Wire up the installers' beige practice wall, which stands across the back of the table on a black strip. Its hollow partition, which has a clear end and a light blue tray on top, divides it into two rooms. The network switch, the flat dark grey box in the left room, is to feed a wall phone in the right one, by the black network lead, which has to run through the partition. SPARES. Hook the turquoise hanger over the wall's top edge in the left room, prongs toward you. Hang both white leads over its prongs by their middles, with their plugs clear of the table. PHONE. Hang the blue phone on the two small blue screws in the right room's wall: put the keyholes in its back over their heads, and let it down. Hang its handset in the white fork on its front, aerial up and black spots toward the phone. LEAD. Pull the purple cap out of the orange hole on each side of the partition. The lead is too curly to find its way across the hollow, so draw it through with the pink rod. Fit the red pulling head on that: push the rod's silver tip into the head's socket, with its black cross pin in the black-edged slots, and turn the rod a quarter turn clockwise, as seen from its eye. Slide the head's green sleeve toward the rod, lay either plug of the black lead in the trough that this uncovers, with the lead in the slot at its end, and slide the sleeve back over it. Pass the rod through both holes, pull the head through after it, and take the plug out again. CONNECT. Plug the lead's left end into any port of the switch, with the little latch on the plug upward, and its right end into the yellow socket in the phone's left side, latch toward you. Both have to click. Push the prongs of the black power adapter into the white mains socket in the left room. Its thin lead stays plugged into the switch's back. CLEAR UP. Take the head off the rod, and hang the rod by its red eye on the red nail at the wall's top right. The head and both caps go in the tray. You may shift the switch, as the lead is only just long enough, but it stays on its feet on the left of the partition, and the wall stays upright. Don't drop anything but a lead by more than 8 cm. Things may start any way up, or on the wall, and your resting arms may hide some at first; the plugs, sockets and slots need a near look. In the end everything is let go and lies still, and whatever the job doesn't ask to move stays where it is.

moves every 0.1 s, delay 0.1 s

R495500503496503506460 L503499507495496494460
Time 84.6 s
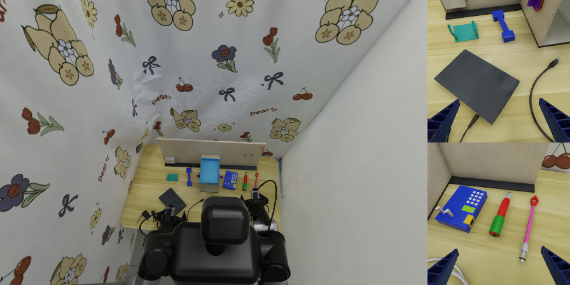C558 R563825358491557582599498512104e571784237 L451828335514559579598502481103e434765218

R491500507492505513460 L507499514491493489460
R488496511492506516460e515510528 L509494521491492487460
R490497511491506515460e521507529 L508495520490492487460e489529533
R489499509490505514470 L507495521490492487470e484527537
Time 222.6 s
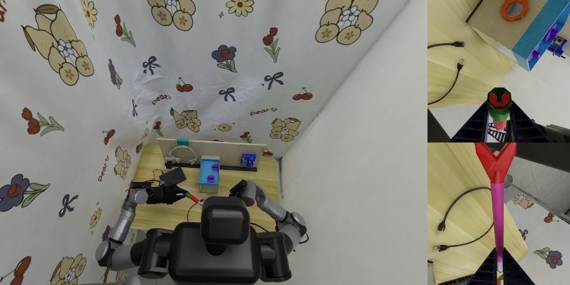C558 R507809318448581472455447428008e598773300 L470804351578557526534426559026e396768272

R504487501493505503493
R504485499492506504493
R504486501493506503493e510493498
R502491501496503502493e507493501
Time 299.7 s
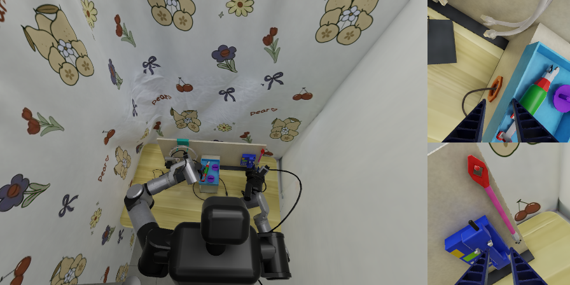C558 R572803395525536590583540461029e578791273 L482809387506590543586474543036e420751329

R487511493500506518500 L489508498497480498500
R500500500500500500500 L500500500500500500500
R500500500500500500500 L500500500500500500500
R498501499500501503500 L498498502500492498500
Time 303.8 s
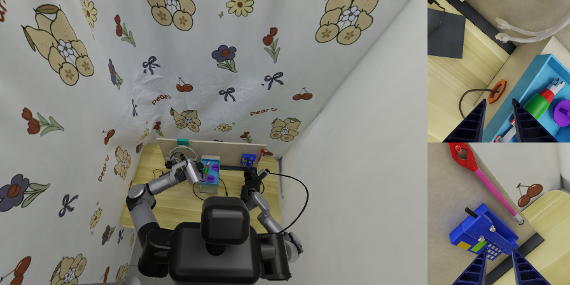C558 R569806393524540588572553456032e593784279 L480809387501591542579473555035e422752329

R495506497499503508500e499501500
R493508496499504510500e498501499
R491510495499505513500e498501498
R490512493499505515500e498502498
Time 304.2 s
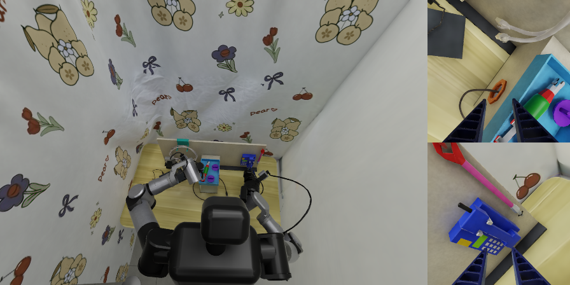C558 R566809392523544587562562452032e593784279 L480809387501591542579473555035e422752329

R489514492499507516500e498502497
R487515491498508518500e496502497
R486516491498508520500e496502497
R487516490498510521500e497502497
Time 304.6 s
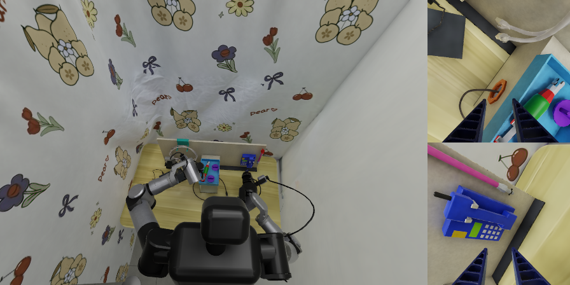C558 R561814389520550584539575446032e591785279 L480809387501591542579473555035e422752329

R485518488497511521500e496502497
R484518488496511522500e495503497
R484518487496512523500e496503497
R484518486496513523500e496502497
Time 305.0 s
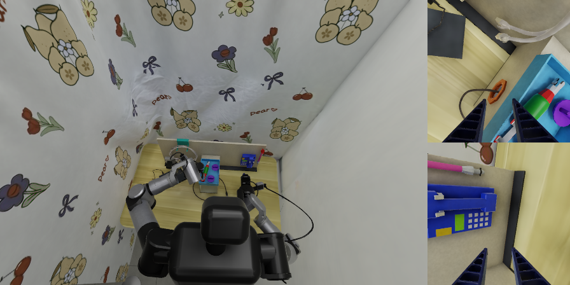C558 R555821385515559579504580440032e590786278 L480809387501591542579473555035e422752329

R482518485495513522500e495503497
R483517485495514522500e495503497
R483517485495515523500e496502497
R483517484494515522500e496502497
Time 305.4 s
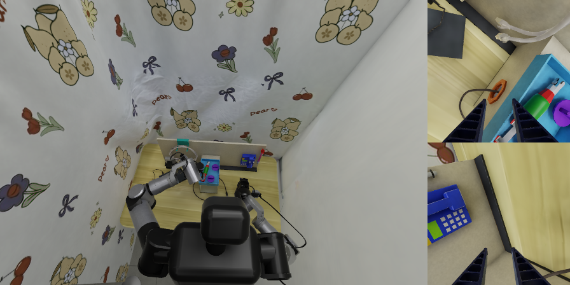C558 R548827379509568573465571439032e588787277 L480809387501591542579473555035e422752329

R483516484494515521500e495503497
R483514485494515520500e495503497
R484514484493515519500e495502497
R484513485494515519500e496502497
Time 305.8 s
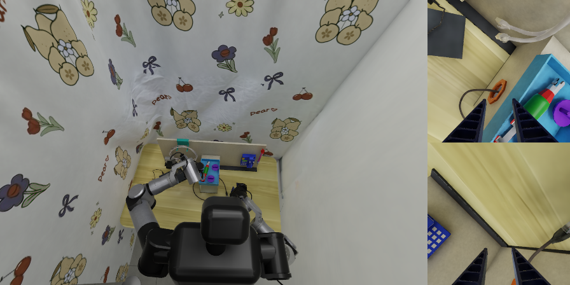C558 R541833373503575566432550446032e587788276 L480809387501591542579473555035e422752329

R485513485494514518500e496502496
R486512486494513516500e496502497
R487510487494513514500e496502498
R487509487494512513500e496502498
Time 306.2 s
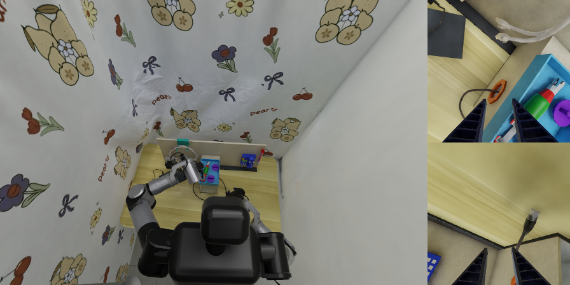C558 R535838368496580560412526460032e585788274 L480809387501591542579473555035e422752329

R489508488494510512500e497501498
R491507490495509510500e497501498
R493505492496508508500e497501498
R493504493497506506500e498501499
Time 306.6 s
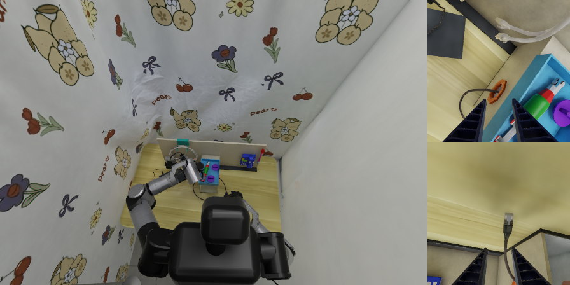C558 R531840364491583555404508472032e584789274 L480809387501591542579473555035e422752329

R495504494498505504500e498501499
R497503496498503502500e499501499
Re499500499
hold
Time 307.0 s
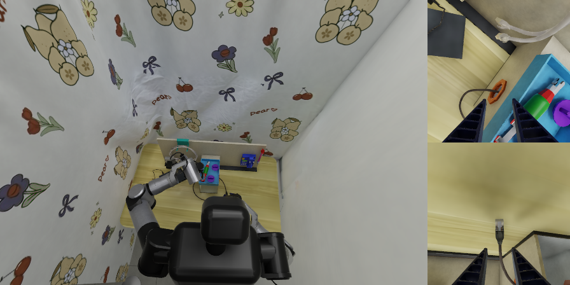C558 R530842362490584553403502478032e584789274 L480809387501591542579473555035e422752329

hold
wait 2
R499506503
R499511504
R499512504
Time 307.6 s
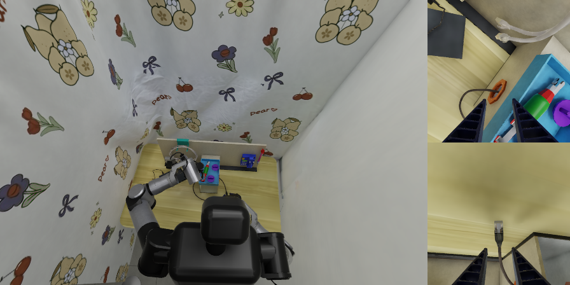C558 R529843363490585552402502478032e583789274 L480809387501591542579473555035e422752329

R499510504
R499507503
R499505503
R499505503
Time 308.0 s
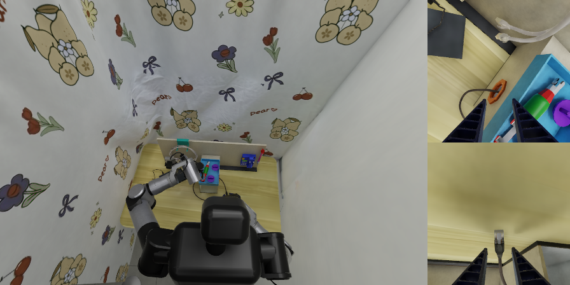C558 R529847364490585552402502478032e582789275 L480809387501591542579473555035e422752329

R499505504
R499506504
R499504503
R500502501
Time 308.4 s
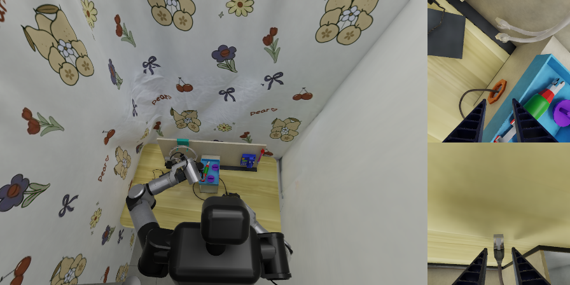C558 R529849365490585552402502478032e582790275 L480809387501591542579473555035e422752329

hold
R499499501501500501468
R499500501501500501468
R501501500500500500482
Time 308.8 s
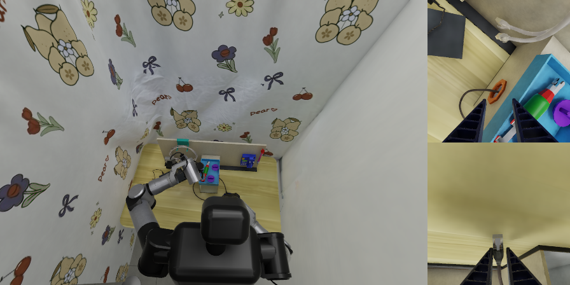C558 R528849366489584553402501478016e582790275 L480809387501591542579473555035e422752329

R501501499500500500489
R501501499500500500489
R501500499500500500489
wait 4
R505487499494502504490 L493499498
R509474498488503509490 L485498497500498499500
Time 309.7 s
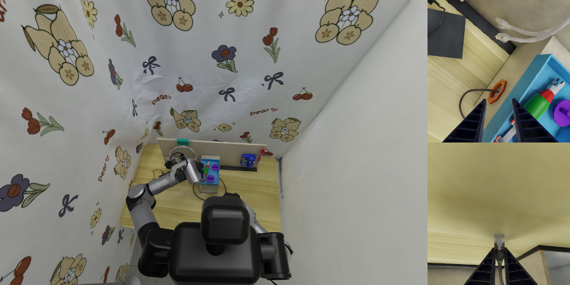C558 R529849364488585551402500479012e582789276 L480809387501591542579473555035e421752329

R511465506487504511490 L487499498499491499500
R512468509487504511490 L495500499497486498500
R513470510487504511490 L500501499497484498500
R513471510487504511490 L499500500497483498500e508494507
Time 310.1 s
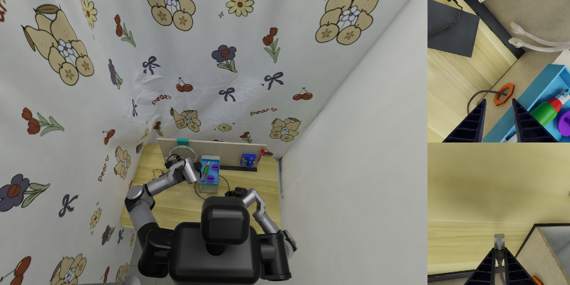C558 R533839364477592532403480486012e588786284 L476809386497592539569473567035e421753328

R513473510487504511490 L500501500497483497500e508492508
R514473510486505511490 L499500502497483498500
R514473509486505511490 L499501500497483498500
R513473510486505511490 L501501499497483498500
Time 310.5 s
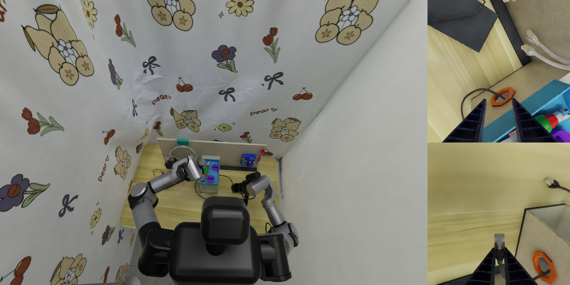C558 R538829365462592514407462498012e591781294 L476810386491594533549475584035e425751331

R512473508486505512490e514478525 L499501500497483498500e508491507
R511473508486504512490e517475524 L500501501497483498500e506487508
R510473508487504511490 L497500502497483499500
R505471506487504512490 L499501500497483498500
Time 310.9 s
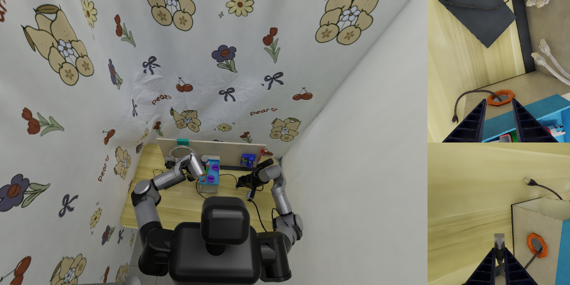C558 R543818367447585497415448513012e595773303 L476811386487596526525478594035e428749333

R501469504487504514490 L500501499497483497500
R499468503488504514490e510478515 L500501499497483498500e506490506
R495467502489504514490e512478513 L500501500497483498500e506486507
R493468501489503514490 L497500502497483499500
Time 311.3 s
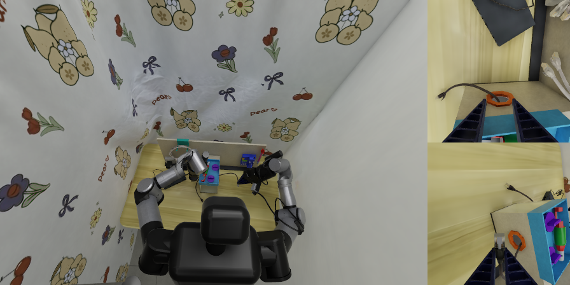C558 R543806367431571485428436528012e597766310 L476812385485597517500483598035e432748335

R487466499489502515490 L497500502498490499500
R485464499490503516490 L501499501
R489477500495502510490e506491503 Le497488503
R489478500495502510490e508490501 Le496485503
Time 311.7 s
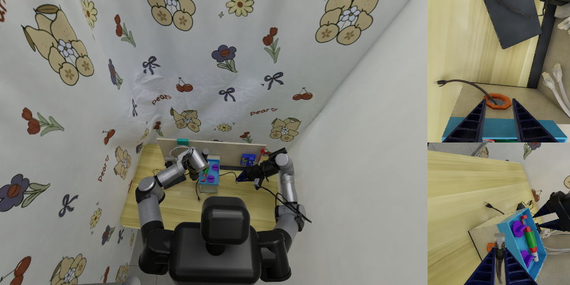C558 R538793366418553479444428540012e597763313 L476812385484598513488485598035e433746336

R486472497493501512490 L497498502
R487477498495501510490
R487476499495501510490
R486474498494502511490e505496499 Le497488502
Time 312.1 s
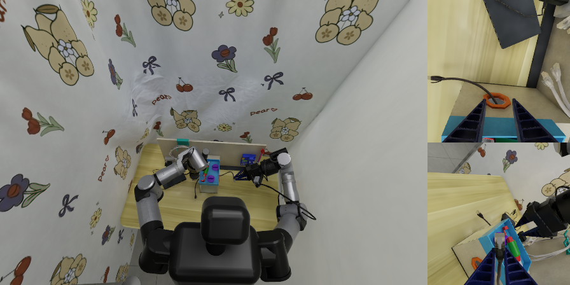C558 R534784365411538477455424548012e599761313 L475812385484598513488485598035e432743337

R487476498495502511490e507495498 Le497486503
R494489498497501505490 L497498502
R494490498497500505490
R493486499497500506490
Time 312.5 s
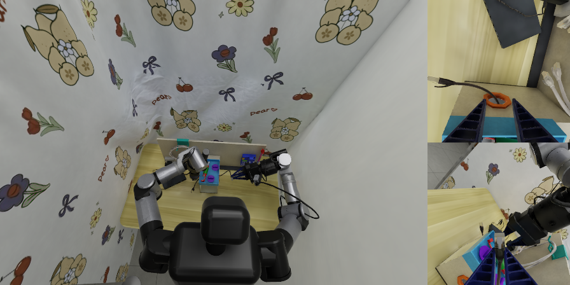C558 R530777364406526477465423554012e600760313 L476812385484598513489485598035e432740337

R493487499498501505490e504496499
R494489500498501504490e507494499 Le499489502
R496493499499500503490 Le499489502
R496493499499500503490
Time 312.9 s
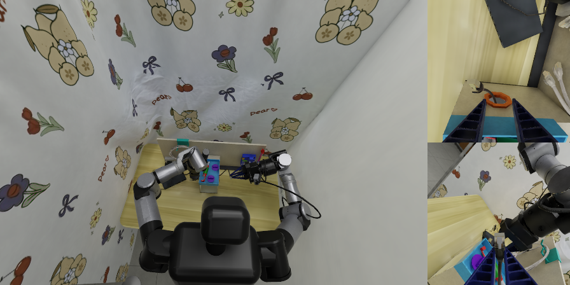C558 R528772364405519477471423557012e601760312 L475812385484598513488485598035e432739337

R496492500499500503490
R496493500499500503490
R496493500499500503490e504495500
R496493500499501503490e506494499
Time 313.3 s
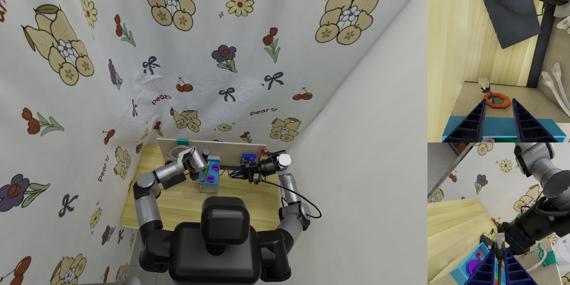C558 R527770363404515476474423559012e601760312 L475812385484598513488485598035e432738338

R497497500 Le499492501
R498498500 Le500493501
R499498501
R499498501
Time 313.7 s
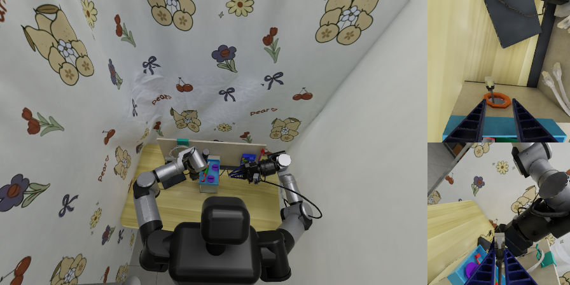C558 R526769363404513477475424560012e603759312 L475812385484598513488485598035e431736338

R499498500
R499498500
R499498500
R499498500
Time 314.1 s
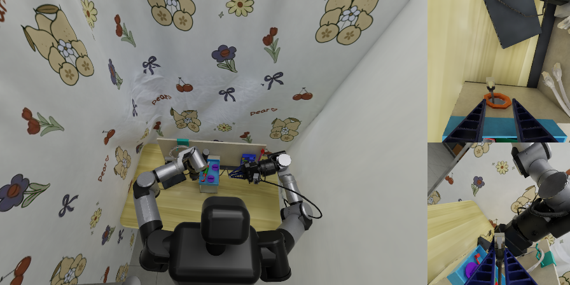C558 R526769363404513477476424560012e603759312 L475812385484598513488485598035e431736338

hold
hold
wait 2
L499508497496499499500
L497515495492498498500
